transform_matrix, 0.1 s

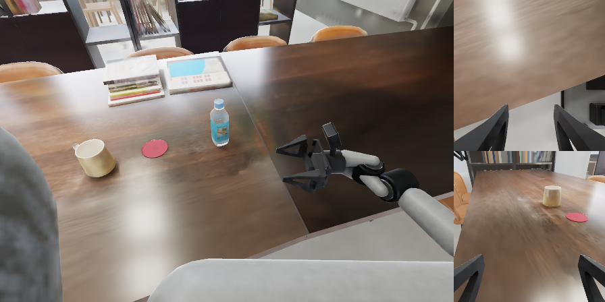R 423 -74 136, -3 100 -5, 100 3 0, 89. L 99 496 212, 46 1 -89, 0 -100 0, 41. Base. Camera 64 60 552, 69 1 -72, 1 -100 0
right matrix: -0.001 1.000 -0.027 0.423 0.046 0.027 0.999 -0.074 0.999 0.000 -0.046 0.136; gripper: 0.089
left matrix: 0.888 0.003 0.460 0.099 0.001 -1.000 0.006 0.496 0.460 -0.005 -0.888 0.212; gripper: 0.041
base: 0.000 0.000 0.000

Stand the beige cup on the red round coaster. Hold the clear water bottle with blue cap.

right matrix: -0.002 1.000 -0.024 0.423 0.047 0.024 0.999 -0.074 0.999 0.001 -0.047 0.136
left matrix: 0.888 0.002 0.459 0.099 -0.001 -1.000 0.006 0.496 0.459 -0.005 -0.888 0.212; gripper: 0.042
base: 0.010 0.001 -0.011
